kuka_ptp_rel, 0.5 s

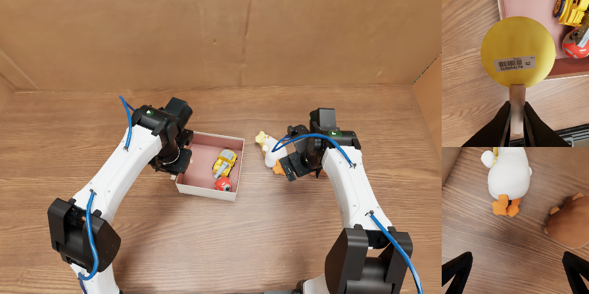R joints -5 98 78 -58 -2 -27, 364 -273 147, 21 2 -98, 38 -92 6, 92. L joints -25 115 107 -82 2 -6, 344 88 170, -3 -3 -100, -31 -95 3, 13. Camera 51 -33 903, 44 -1 -90, -2 -100 0

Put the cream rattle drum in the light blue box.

L: PTP_REL {A1 -2.33, A2 4.16, A3 2.19, A4 2.34, A5 0.12, A6 -4.23}
L: GRIP(7.7)
